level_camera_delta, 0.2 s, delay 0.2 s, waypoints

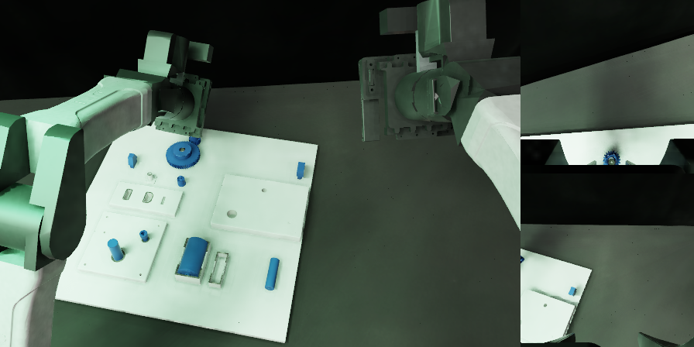R 181 502 478, -10 69 71, 99 2 13, 70. L -127 671 637, 18 73 66, 97 0 -26, 32. Camera 717, 0 78 63, 100 0 0

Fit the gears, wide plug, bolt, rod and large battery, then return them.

R500500500500501500499 L503508502500500500499
